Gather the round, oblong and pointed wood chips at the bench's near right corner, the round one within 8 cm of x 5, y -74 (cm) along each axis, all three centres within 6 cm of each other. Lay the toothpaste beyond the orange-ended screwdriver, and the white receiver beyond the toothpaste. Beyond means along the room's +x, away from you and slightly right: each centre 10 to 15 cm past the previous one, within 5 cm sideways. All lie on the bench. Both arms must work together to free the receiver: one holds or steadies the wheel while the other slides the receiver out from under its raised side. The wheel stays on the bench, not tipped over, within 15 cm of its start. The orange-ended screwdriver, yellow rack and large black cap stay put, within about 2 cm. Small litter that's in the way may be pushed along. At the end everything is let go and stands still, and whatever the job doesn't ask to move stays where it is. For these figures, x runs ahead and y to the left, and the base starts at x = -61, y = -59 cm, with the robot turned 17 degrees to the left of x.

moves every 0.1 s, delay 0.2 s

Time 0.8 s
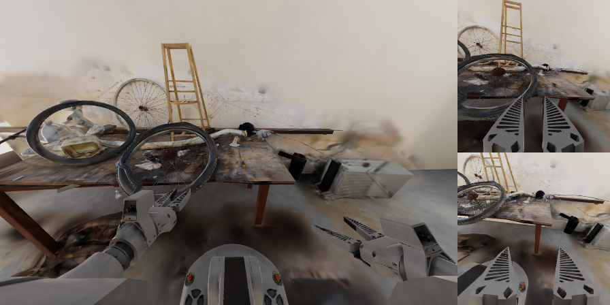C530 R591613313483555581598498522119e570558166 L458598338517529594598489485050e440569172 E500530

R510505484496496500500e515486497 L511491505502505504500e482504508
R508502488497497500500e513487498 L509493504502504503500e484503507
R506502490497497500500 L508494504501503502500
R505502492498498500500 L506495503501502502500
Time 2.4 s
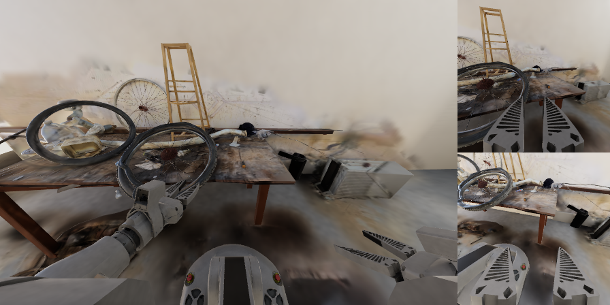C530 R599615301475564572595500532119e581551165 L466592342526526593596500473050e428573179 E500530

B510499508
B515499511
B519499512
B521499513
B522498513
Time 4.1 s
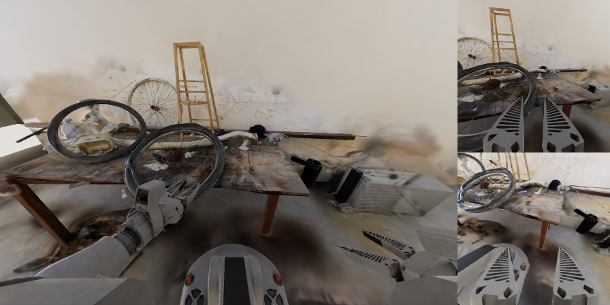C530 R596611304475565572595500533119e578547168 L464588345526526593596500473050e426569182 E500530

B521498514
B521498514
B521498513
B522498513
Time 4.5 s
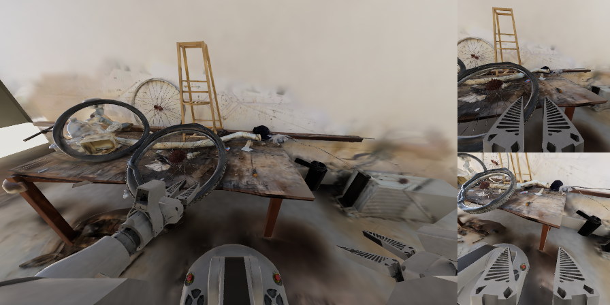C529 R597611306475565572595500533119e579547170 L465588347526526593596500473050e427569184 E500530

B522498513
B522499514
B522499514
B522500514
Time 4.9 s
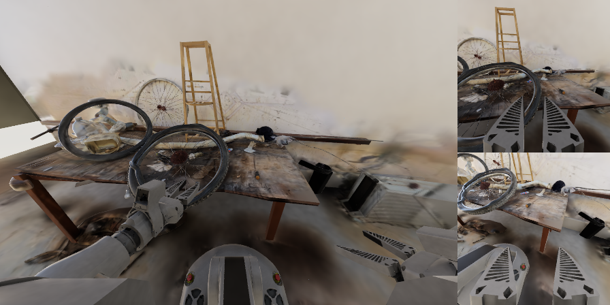C530 R596611305475565572594500533119e579547169 L464587345526526593596500473050e427568181 E500530

B522500513
B522500513
B522501513
B522501513
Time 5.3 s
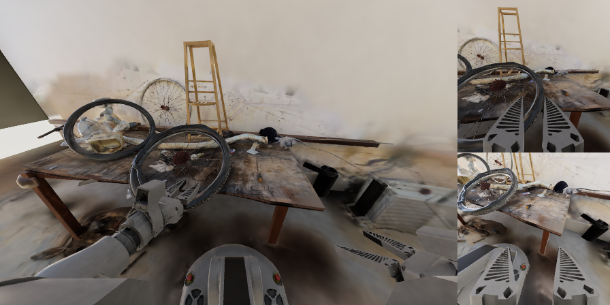C531 R594613303476565572595500532119e575550167 L462590345527526593596500472050e423571182 E500530

B522501514
B522501514
B522501514
B522501513
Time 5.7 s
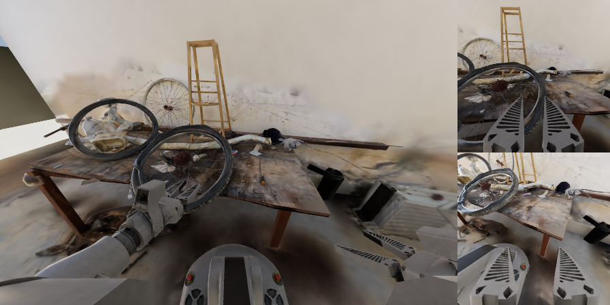C529 R596609304476565572595500532119e577545167 L464586345527526593596500472050e425567182 E500530

B522501513
B522501513
B522501514
B522501514
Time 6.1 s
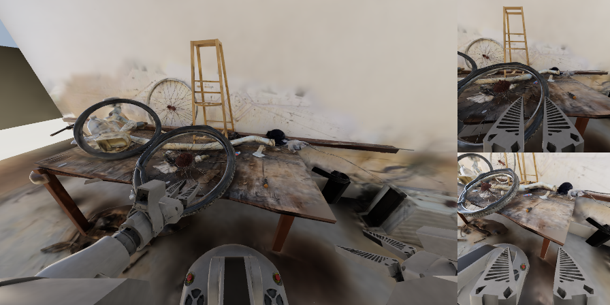C530 R594613305475565572594500533119e577550169 L462590345526526593596500473050e424571182 E500530

B523500514
B523500513
B523500513
B523501513
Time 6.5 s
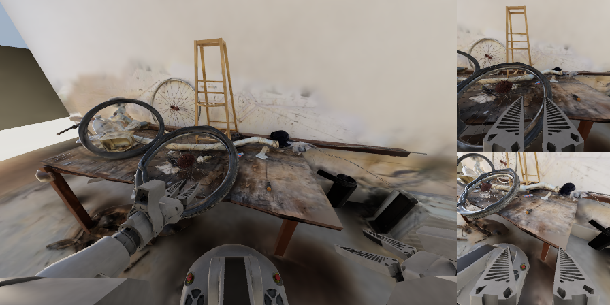C530 R597613307473565571593500535119e583549170 L464590343523526594597500476050e431571179 E500530

B522501513
B522501514
B522501514
B522501514
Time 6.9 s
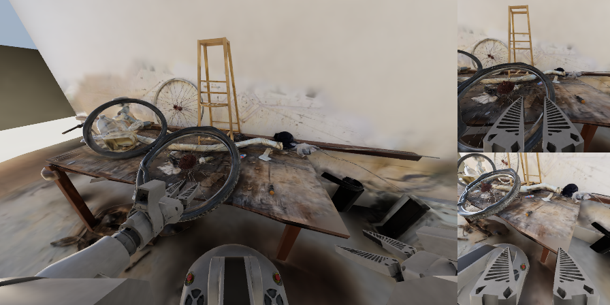C530 R593612306475565572594500533119e576548170 L461589346526526593596500473050e423570183 E500530

B522501513
B523501513
B523501513
B523500513
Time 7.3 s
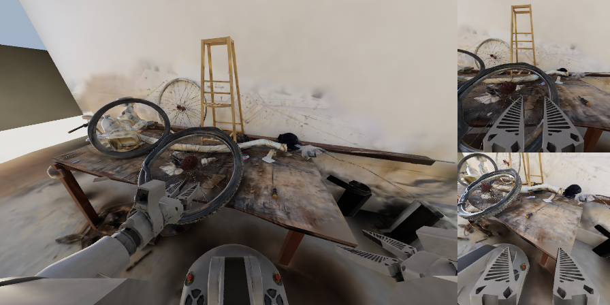C530 R594617308475565572594500534119e578553172 L461594347525526593597500474050e425575184 E500530

B523500514
B522500514
B522501514
B522501513
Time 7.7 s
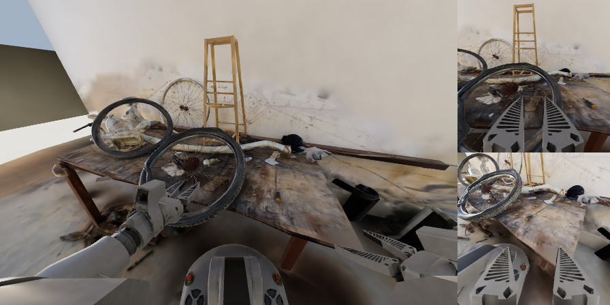C530 R597609303475565572595500533119e579545167 L464585344526526593596500473050e426566181 E500530

B522501513
B523501513
B523500514
B523500514
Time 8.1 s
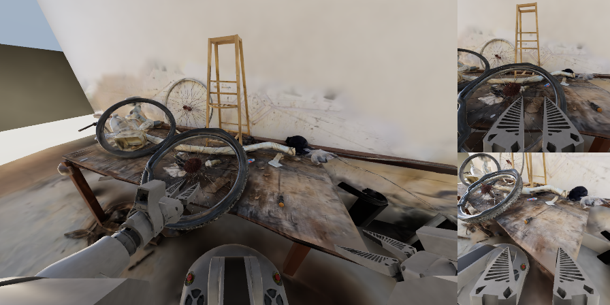C530 R594613305475565572594500533119e577549168 L461590345526526593596500473050e424571181 E500530

B523500514
B523500513
B522501513
B522501513
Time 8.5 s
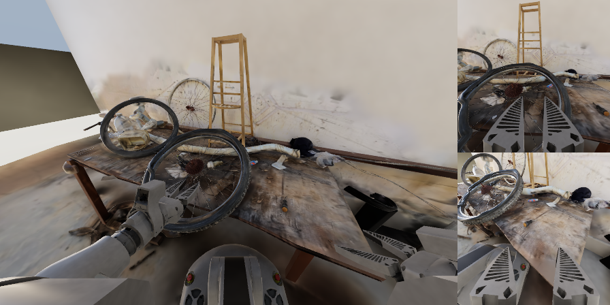C530 R597614303476565573595500532119e577550167 L465591345527526593596500472050e425572182 E500530

B522501513
B523500514
B523500514
B523500514
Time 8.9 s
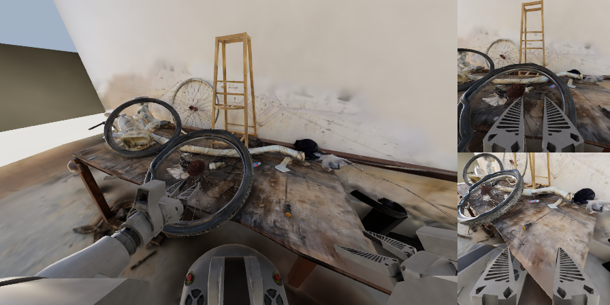C530 R595613306475565572595500532119e577549170 L463590346526526593596500473050e424571183 E500530

B523500513
B523501513
B522501513
B522501514
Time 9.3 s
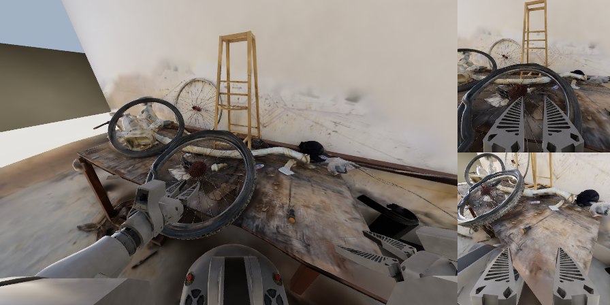C530 R596612304475565572594500533119e579548168 L464589345526526593596500473050e426570181 E500530

B522500514
B523500514
B523500513
B523500513
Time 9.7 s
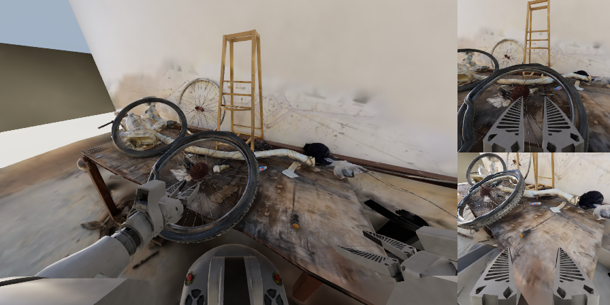C530 R595612309474565572594500535119e580549172 L462589346524526594597500475050e427570182 E500530

B523500513
B523500514
B523500514
B523500514
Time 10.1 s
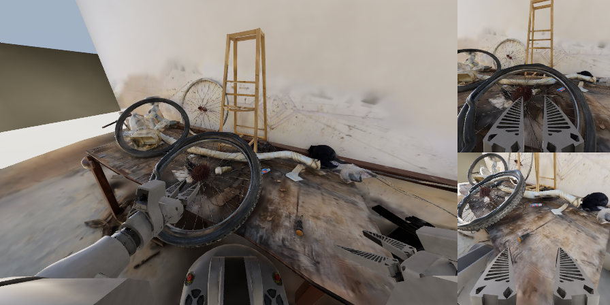C530 R598609305475565572594500533119e581546168 L465586344525526593596500474050e428567180 E500530

B523500513
B523500513
B523501513
B523501514
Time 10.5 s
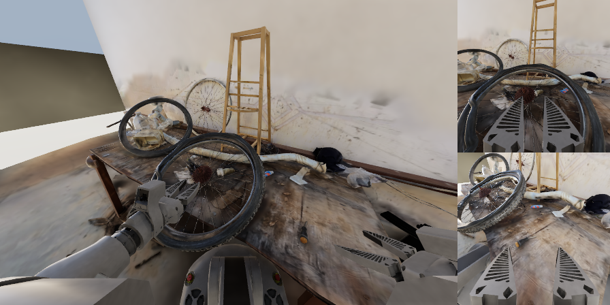C530 R597614303476565572595500532119e578550167 L465590345527526593596500472050e426571182 E500530

B523501514
B523500514
B522500513
B522500513
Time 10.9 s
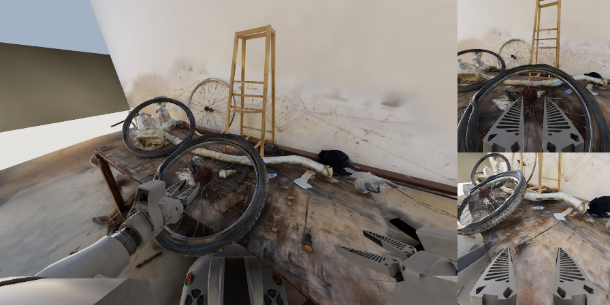C530 R595609310474565572594500534119e578545173 L462586349525526593597500474050e425567185 E500530

B522500513
B523500513
B523500514
B523500513
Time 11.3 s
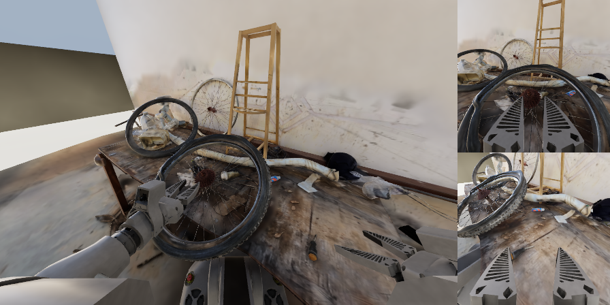C530 R596612307474565572594500534119e580549170 L462589345525526593597500474050e427570181 E500530

B523500513
B523500514
B523500514
B523500514
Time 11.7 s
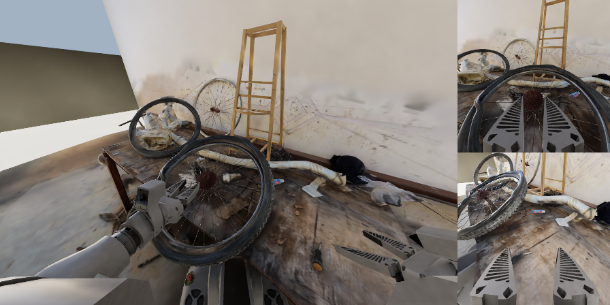C530 R594612305475565572594500533119e577549169 L462589345526526593596500474050e425570181 E500530

B523500513
B523500513
B518500510
B513500506
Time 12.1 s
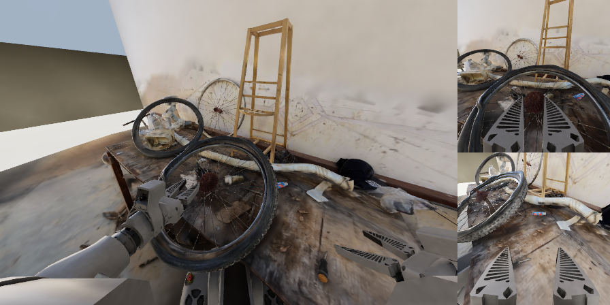C529 R598608307475565572594500533119e581544170 L466585347525526593596500474050e429566183 E500530

B508500503
B505501501
hold
hold
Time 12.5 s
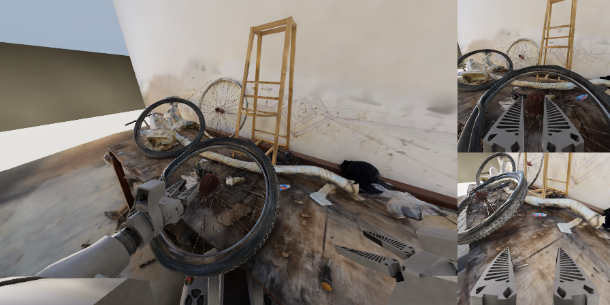C530 R594611309474565572594500534119e579547172 L461588347525526593597500474050e426569183 E500530

hold
R497507507499501500460
R494513515499503500460
R490518522498506500460
R489521525497509500464
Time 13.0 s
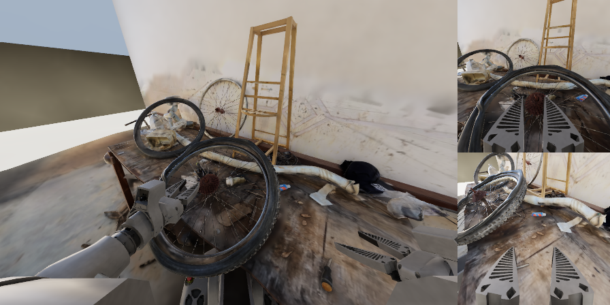C530 R594613310475565572595500533086e580549173 L461588347525526593597500474050e426569183 E500530

R489514519497506501475
R489513520497506500500e514526517
R490518524497508500500e513534524
R488517523497507500500
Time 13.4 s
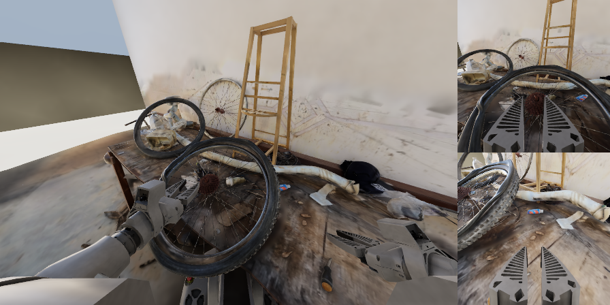C530 R591621318483568571598501522037e583559179 L461588347525526593597500474050e426569183 E500530

R493508515499504500500
R494505514500503500500
R495509513499504500500
R494507513e509513515
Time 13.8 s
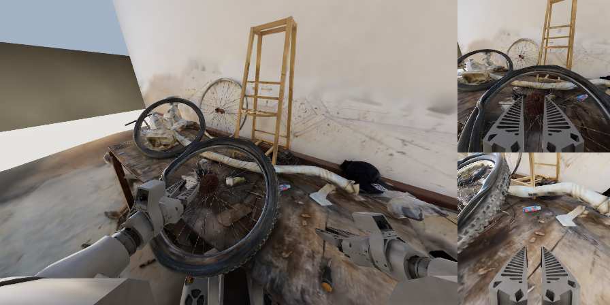C530 R587627325490571570599502513037e586571187 L461588347525526593597500474050e426569183 E500530

R495505511500502500500e512506511
R497506508
R497505507499501500500
R499504505
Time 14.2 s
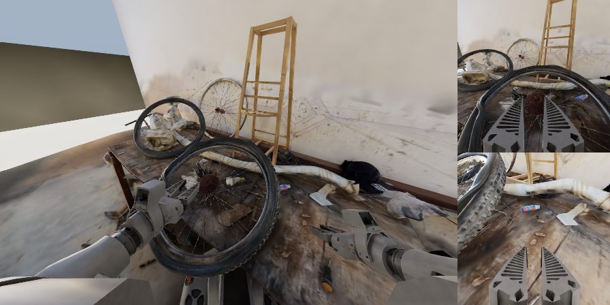C530 R585630329493572569600502509037e588576192 L461588347525526593597500474050e426569183 E500530

R498503505499502500500e512498505
R498504504e514494502
R499505503
R497505503
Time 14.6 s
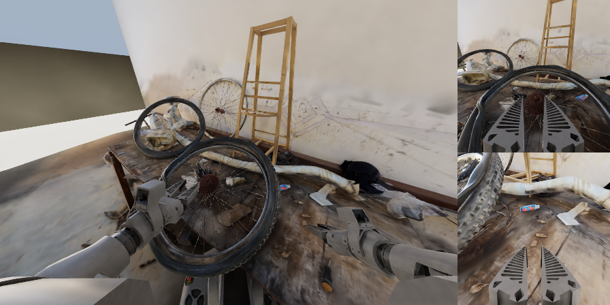C530 R585631331495572569600502506037e590578195 L461588347525526593597500474050e426569183 E500530

R499503502
Re507495500
Re507495499
R500502499
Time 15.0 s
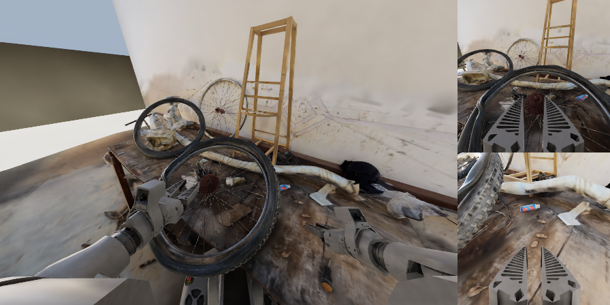C530 R584632332495572569600502506037e592578196 L461588347525526593597500474050e426569183 E500530

R501502499
R501502499
hold
hold
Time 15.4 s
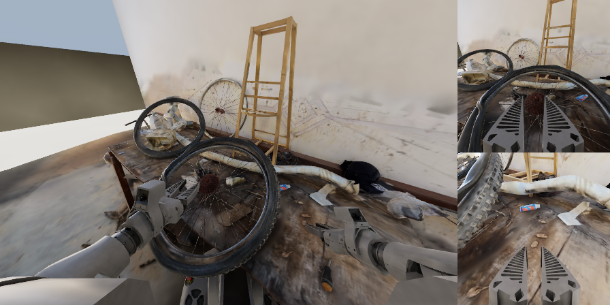C530 R584632332495573569600502506037e593577196 L461588347525526593597500474050e426569183 E500530

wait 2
R500505509499501500500
R500509517498501500500
R500506520
R501502514e518501515
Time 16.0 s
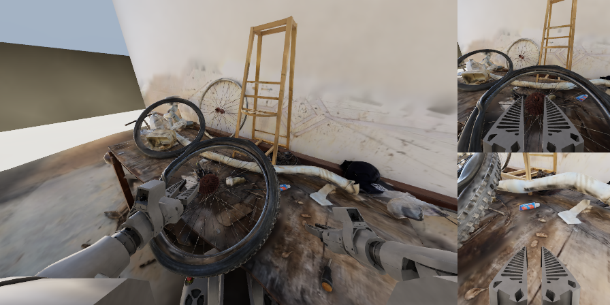C530 R584635335495574567600502505037e595578199 L461588347525526593597500474050e426569183 E500530

R500503510499500500500e520495511
R500506508
R500504510
R500502507
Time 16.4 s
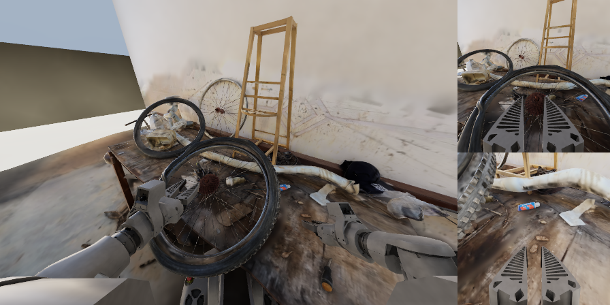C530 R584636338495575566600502505037e599581205 L461588347525526593597500474050e426569183 E500530

R501502505e511495504
R501503505e512493503
R500504502
R499504501
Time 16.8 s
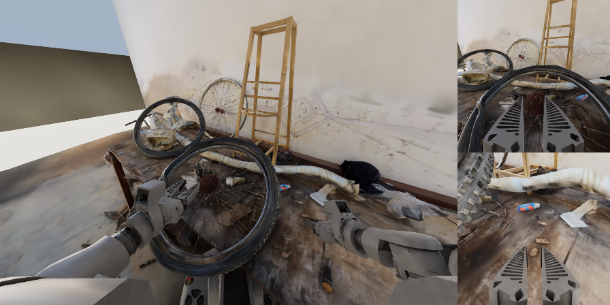C530 R584638341495574567600502505037e601581207 L461588347525526593597500474050e426569183 E500530

R499504501
R501503502
R500502502
hold
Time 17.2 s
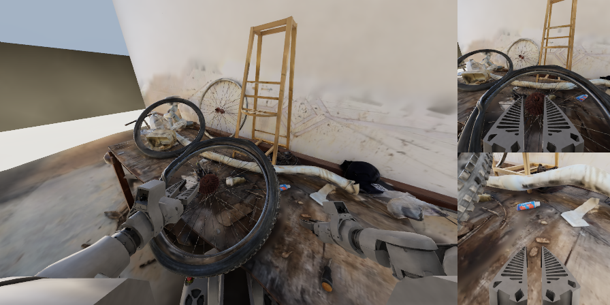C530 R584639341495575566600502505037e602580208 L461588347525526593597500474050e426569183 E500530

R500501502e504497502
Re504497502
R500502499
R499502499
